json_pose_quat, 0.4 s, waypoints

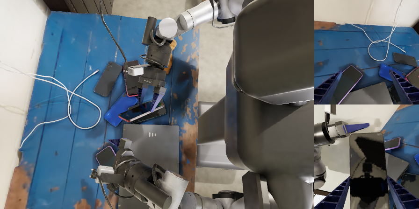R 308 -24 175, 22 94 -26, 63 -34 -70, 76. L 429 161 198, 78 -31 -54, -21 -95 25, 103. Camera 257 132 917, 1 -22 -97, -100 -8 1
{"right": {"position": [0.308, -0.024, 0.175], "rotation": [0.536, -0.764, -0.212, -0.290], "gripper": 0.076}, "left": {"position": [0.429, 0.161, 0.198], "rotation": [0.159, 0.877, -0.035, 0.453], "gripper": 0.103}}

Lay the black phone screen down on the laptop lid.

{"right": {"position": [0.321, -0.037, 0.199], "rotation": [0.593, -0.735, -0.130, -0.301], "gripper": 0.035}, "left": {"position": [0.416, 0.117, 0.198], "rotation": [0.262, 0.857, -0.017, 0.443]}}
